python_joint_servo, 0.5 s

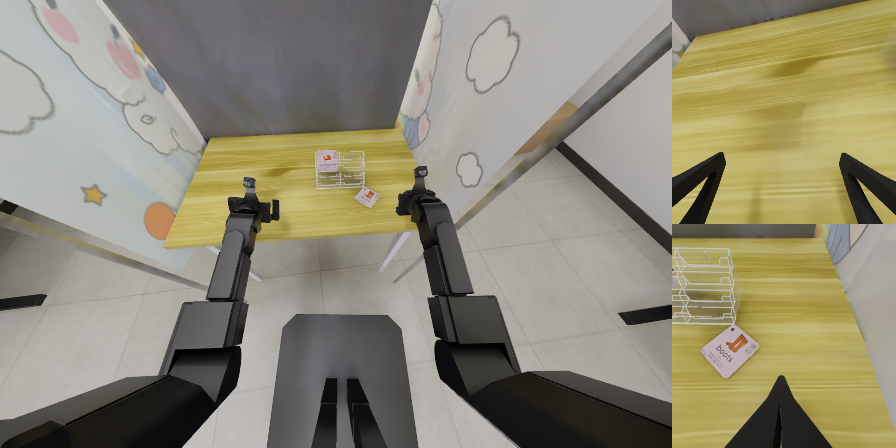R joints -8 4 2 -91 -4 2 43, 612 -196 106, 82 7 -58, 8 -100 0, 0. L joints 5 -9 1 87 0 1 -35, 601 290 82, 84 12 -53, 4 -99 -16, 99. Torso joints 40. Base. Camera 217 23 596, 50 1 -86, 1 -100 -1
right.servo_j([-0.132, 0.064, 0.041, -1.580, -0.073, 0.041, 0.752])
right.gripper.move(0.000)
left.servo_j([0.085, -0.164, 0.020, 1.515, 0.001, 0.011, -0.608])
left.gripper.move(0.099)
torso.move(0.040)
base.move(0.000, 0.000, 0.000)

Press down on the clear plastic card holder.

base.move(0.025, 0.004, -0.015)
